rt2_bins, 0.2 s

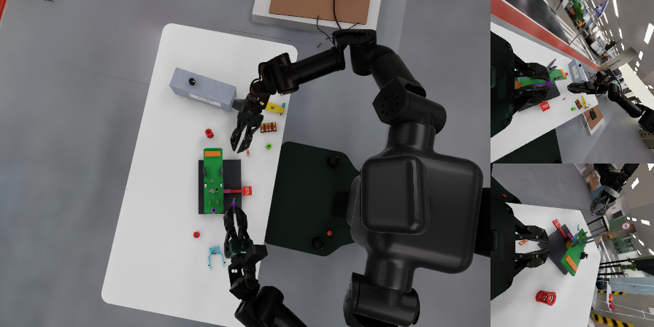R 429 -108 77, 19 86 -48, 88 -36 -30, 15. L 388 111 192, 31 -82 -47, -89 -8 -45, 14. Camera 368 57 1193, 2 -11 -99, -98 -22 1

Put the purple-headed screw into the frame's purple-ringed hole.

0 128 128 128 128 128 128 214 132 129 130 145 108 116 255
